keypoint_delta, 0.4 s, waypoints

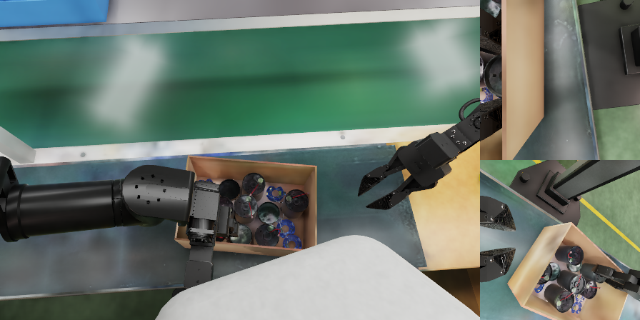R 271 666 181, -53 80 -29, -48 0 88, 23. L -61 784 131, 0 100 0, -100 0 9, 59. Camera 861, 0 93 38, 100 0 0

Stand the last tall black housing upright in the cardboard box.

R500500500498500504502500496 L500504500504499499494499501
